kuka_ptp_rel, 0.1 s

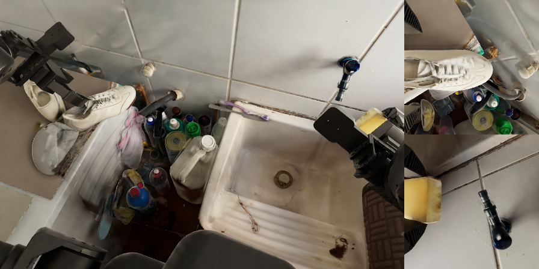R joints 20 -137 -50 -129 -119 66 -40, 475 -234 264, 79 -20 -58, 50 -33 80, 56. L joints -1 121 -10 -96 76 43 -44, 426 520 124, 29 -19 -94, -54 -84 0, 92. Camera 106 32 751, 43 15 -89, 32 -95 0

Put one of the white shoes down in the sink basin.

R: GRIP(15.4)
L: PTP_REL {A1 1.55, A2 -1.01, A3 0.48, A4 0.05, A5 -0.07, A6 -0.56, A7 1.37}
L: GRIP(92.8)
